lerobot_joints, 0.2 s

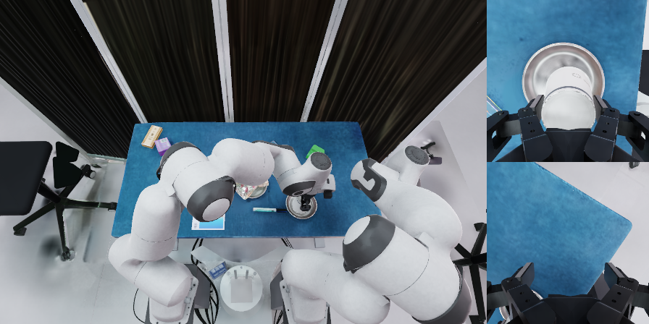R joints -7 -18 -34 -156 -14 142 -15, 312 -498 174, 4 0 -100, -86 -52 -3, 85. L joints -32 29 -26 -116 18 141 -23, 319 -255 82, -2 -1 -100, -100 2 2, 58. Camera -119 -9 1199, 48 0 -88, 2 -100 1
{"right_j1.pos": -7.0, "right_j2.pos": -17.6, "right_j3.pos": -34.3, "right_j4.pos": -155.7, "right_j5.pos": -13.5, "right_j6.pos": 141.6, "right_j7.pos": -15.3, "right_grip.pos": 100, "left_j1.pos": -32.2, "left_j2.pos": 29.2, "left_j3.pos": -25.9, "left_j4.pos": -116.4, "left_j5.pos": 18.1, "left_j6.pos": 141.3, "left_j7.pos": -23.3, "left_grip.pos": 69}

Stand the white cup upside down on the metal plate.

{"right_j1.pos": -7.2, "right_j2.pos": -16.9, "right_j3.pos": -34.3, "right_j4.pos": -155.2, "right_j5.pos": -13.1, "right_j6.pos": 141.6, "right_j7.pos": -16.7, "right_grip.pos": 100, "left_j1.pos": -34.1, "left_j2.pos": 31.8, "left_j3.pos": -24.0, "left_j4.pos": -114.0, "left_j5.pos": 20.2, "left_j6.pos": 142.0, "left_j7.pos": -25.4, "left_grip.pos": 69}
